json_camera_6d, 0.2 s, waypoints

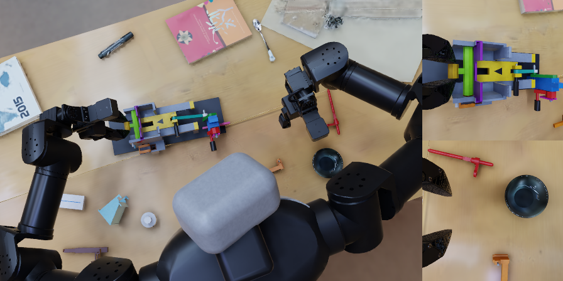R 259 -58 1364, 16 30 94, -92 40 2, 54. L -249 -40 1323, 50 5 87, 19 97 -16, 24. Camera 1403, 0 -16 -99
{"right": {"position": [0.259, -0.058, 1.364], "rotation": [0.370, 0.864, -0.340, -0.916, 0.401, 0.023], "gripper": 0.054}, "left": {"position": [-0.249, -0.040, 1.323], "rotation": [0.845, -0.250, -0.472, 0.194, 0.967, -0.165], "gripper": 0.024}}

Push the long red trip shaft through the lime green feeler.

{"right": {"position": [0.366, -0.046, 1.384], "rotation": [0.140, 0.893, -0.428, -0.947, 0.247, 0.206], "gripper": 0.054}, "left": {"position": [-0.249, -0.040, 1.323], "rotation": [0.845, -0.251, -0.472, 0.194, 0.967, -0.166], "gripper": 0.000}}
